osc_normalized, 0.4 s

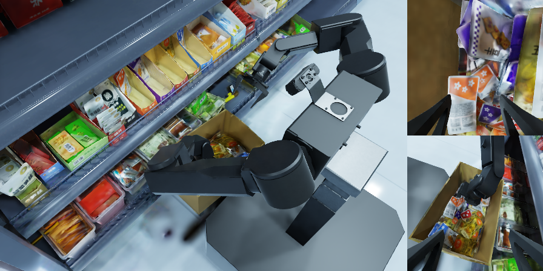R 325 -116 552, 3 81 -58, 94 17 28, 83. L 298 102 278, -37 10 -92, 93 -2 -38, 61. Camera -86 559 1455, 38 -42 -83, -74 -67 0

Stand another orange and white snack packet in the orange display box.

[0.000, 0.000, 0.000, 0.000, 0.000, 0.000, -0.68, 0.094, 0.062, -0.010, 0.156, -0.048, 0.007, -0.22]
